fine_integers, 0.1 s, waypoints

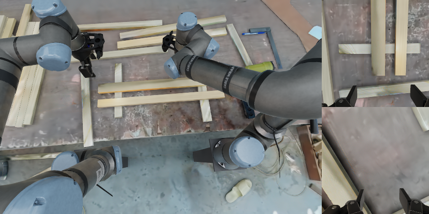R 491 -156 82, 0 0 -100, 88 -47 0, 61. L 406 248 251, 0 0 -100, -100 0 0, 87. Camera -3 -24 895, 30 -1 -95, -8 -100 -1
49091,-15614,8185,26889,16147,12,6126,40646,24843,25146,-22213,22182,69,8703

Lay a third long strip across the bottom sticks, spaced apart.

57283,-26074,7643,28985,11984,-3,6099,40626,24898,25188,-22231,22190,34,8760
